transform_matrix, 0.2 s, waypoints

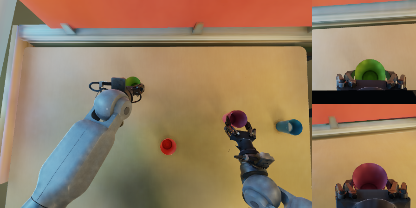R 603 -290 124, 76 -10 -64, -13 -99 0, 75. L 757 175 132, 48 -2 -87, -5 -100 0, 75. Camera 588 62 808, 11 1 -99, 1 -100 -1
right matrix: 0.639 -0.133 0.758 0.603 -0.083 -0.991 -0.104 -0.290 0.765 0.003 -0.644 0.124; gripper: 0.075
left matrix: 0.874 -0.053 0.484 0.757 -0.046 -0.999 -0.025 0.175 0.484 -0.001 -0.875 0.132; gripper: 0.075

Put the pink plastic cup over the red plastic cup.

right gripper: 0.035
left matrix: 0.874 -0.046 0.484 0.743 -0.049 -0.999 -0.008 0.180 0.484 -0.017 -0.875 0.133; gripper: 0.035
